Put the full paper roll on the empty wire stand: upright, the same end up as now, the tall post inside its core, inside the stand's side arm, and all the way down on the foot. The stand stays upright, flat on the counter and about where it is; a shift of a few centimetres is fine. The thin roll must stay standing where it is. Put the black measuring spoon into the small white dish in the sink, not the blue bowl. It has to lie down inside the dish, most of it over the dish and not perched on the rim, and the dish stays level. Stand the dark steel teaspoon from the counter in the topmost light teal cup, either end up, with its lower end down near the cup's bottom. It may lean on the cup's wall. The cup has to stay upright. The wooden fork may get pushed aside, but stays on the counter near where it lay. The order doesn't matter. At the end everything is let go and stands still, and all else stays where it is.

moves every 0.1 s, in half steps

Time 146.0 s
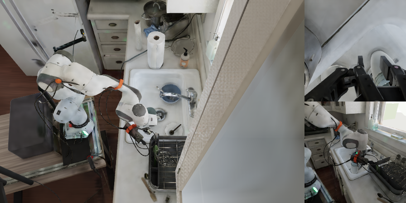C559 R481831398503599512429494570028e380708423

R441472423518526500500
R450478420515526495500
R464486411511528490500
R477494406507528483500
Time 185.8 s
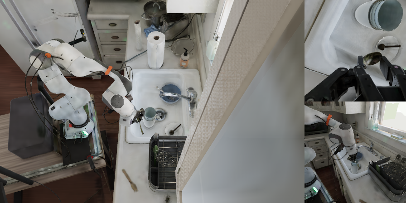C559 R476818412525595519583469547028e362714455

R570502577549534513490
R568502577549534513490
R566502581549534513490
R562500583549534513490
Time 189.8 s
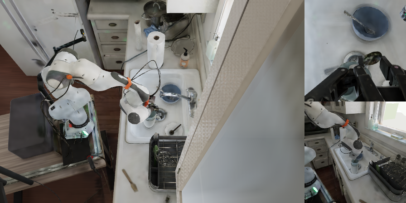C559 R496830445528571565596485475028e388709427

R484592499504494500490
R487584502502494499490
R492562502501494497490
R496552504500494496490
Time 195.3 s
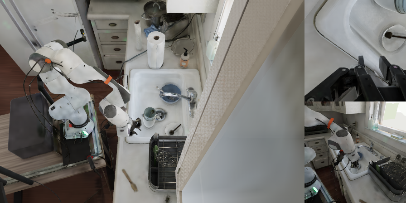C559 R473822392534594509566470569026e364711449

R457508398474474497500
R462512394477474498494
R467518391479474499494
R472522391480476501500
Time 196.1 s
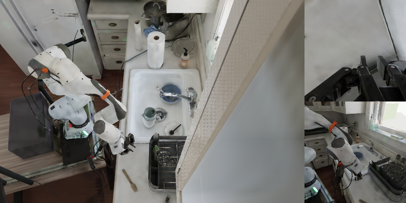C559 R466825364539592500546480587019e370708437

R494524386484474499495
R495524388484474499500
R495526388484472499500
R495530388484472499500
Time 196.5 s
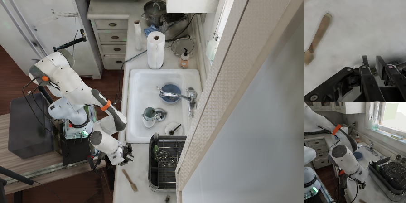C559 R465828350541591498534486593015e375707427

R497530392484474499500
R499538397485474497496
R502540407487476496500
R503540418488478495500
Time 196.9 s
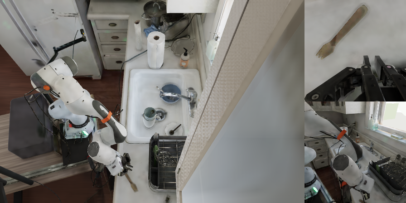C559 R464833337543590497522493597011e380708417

R504536428489482496500
R505526444492486497500
R506522454492488497500
R505518462492490497500
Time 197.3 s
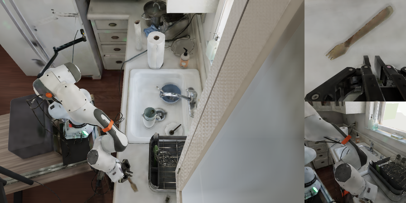C559 R464837330544590497515496599011e384710409

R503514467495492498500
R501514470495494498500
R501512470495494498500
R499512471495494498500
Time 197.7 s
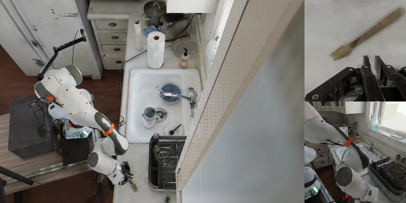C559 R465840328545589497512498599011e386711406

R499512471495494498500
R500510473496496497500
R500506478
R500502482
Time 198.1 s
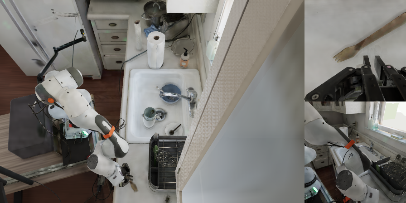C559 R464841326545589497511498599011e387712404

R500498487
R500498487
R499498489
R500498496
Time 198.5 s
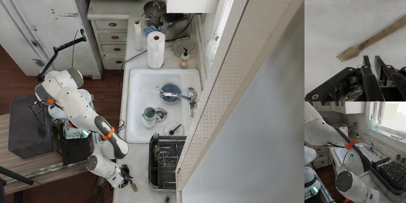C559 R464841324546589496510499599011e387712404

hold
hold
hold
hold
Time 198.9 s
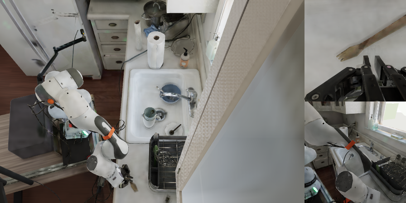C559 R465841324546589496510499599011e387712403

hold
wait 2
R497516499
R497530499
R496542500
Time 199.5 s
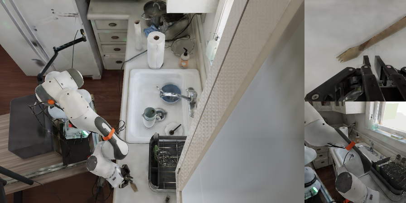C559 R464843324546589496510499599011e388712402

R496548500
R497544499
R501536497
R502522495
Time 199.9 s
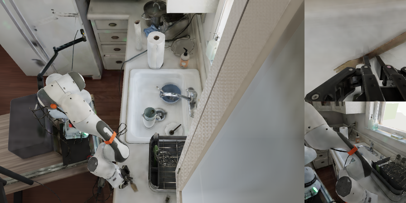C559 R464848325546589496511499599011e390714399

R502512495
R508512494
R517514489
R526514485
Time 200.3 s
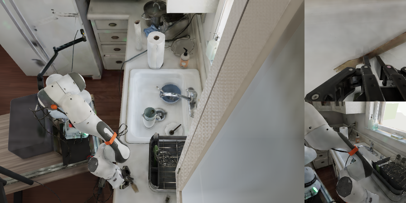C559 R465848324547588496510499599011e391714398

R530514480
R532514479
R534516478
R537514479
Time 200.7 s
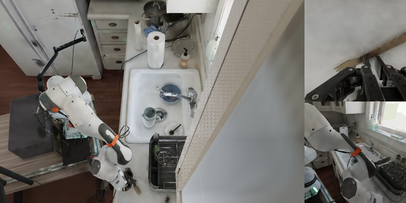C559 R469848321548588496509500600011e392716396

R539516480
R540516482501502506500
R540516482501502506500
R540516482501502506500
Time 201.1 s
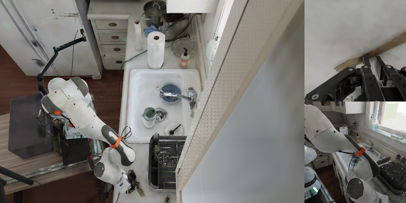C559 R475848318548588496509500600011e395718393

R540516482
R539516480
R539516480
R537516479
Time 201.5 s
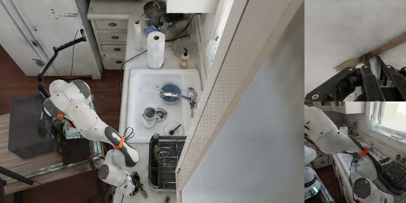C559 R480848315548588496509500600011e397720390

R537516479501502506500
R537516479503502505500
R537516479503502505500
R537516479503502505500
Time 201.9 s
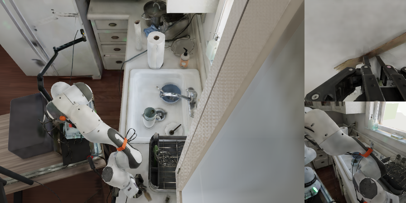C559 R485848312548588495510500600011e399722388

R537516481503500505500
R528516488503500505500
R518516495503500505500
R503498501504500507500
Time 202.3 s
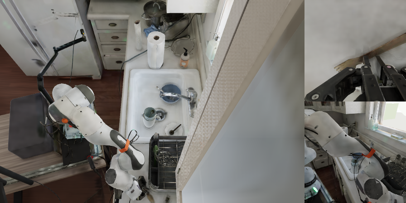C559 R489848309548587494510501600011e401724386

R492480506504500507500
R486462507504500507500
R480444510504502504500
R471424514504502504514
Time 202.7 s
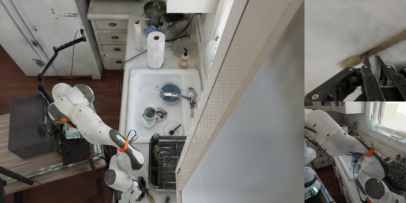C559 R488845308548588494510501600013e400723387

R465412520504500504514
R448396526504500507538
R435386531504500507529
R426382535504502507540
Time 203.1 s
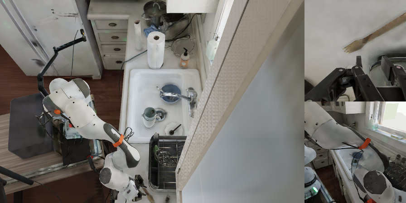C559 R484831307548588495509501600037e395718393

R422382537505502506540
R431408537505502506540
R441434534505502506533
R455468532504502507524
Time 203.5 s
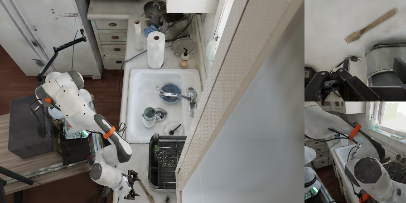C559 R478817308549587494509501600072e388713401

R468490530505502509516
R475502526506502508507
R480502523505502506500
R481500521505502506500
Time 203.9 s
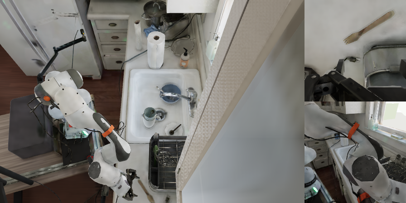C559 R477816309548588495509501600084e387712403

R483498520505502506500
R484496517503502505500
R488494513
R494496510
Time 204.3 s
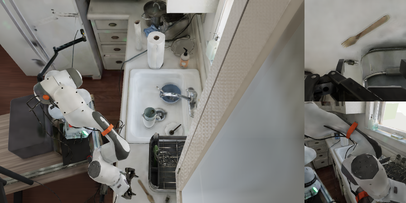C559 R475816311546589496510500600084e386711404

R498498505
hold
R504502500
R504502498
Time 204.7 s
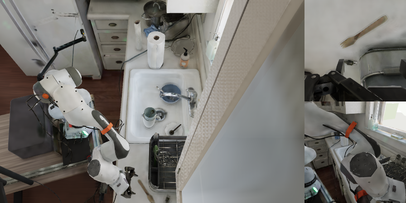C559 R474816312546589496510500600084e385711405

R503502496
R503502496
R503502496
R503502496
R503502496
R503502496
R503502496
R503502496
R503502496
R503502496
R503502496
R503502496
R503502496
R503500496
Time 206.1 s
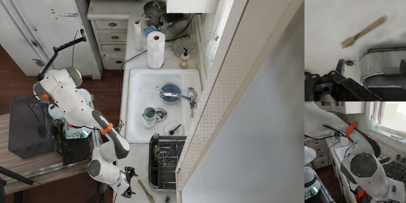C559 R474816312546589496510499600084e386711405

R503498496
R503498496
R503498496
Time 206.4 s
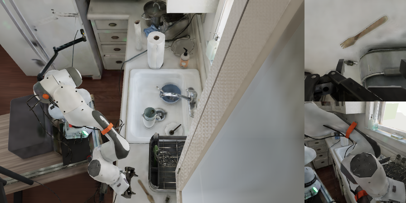C559 R474816312546589496510500600084e386711405

done
